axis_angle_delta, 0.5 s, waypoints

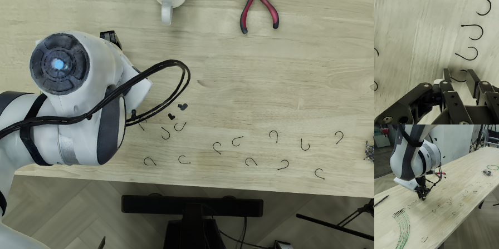R 653 140 17, 0 0 -100, 99 16 0, 28. Camera 645 -10 751, -15 2 -99, 1 -100 -2

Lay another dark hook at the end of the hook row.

position: 0.3 0.4 -0.1; rotation: 0.09 -0.01 -1.00 0.9; gripper: 0.0
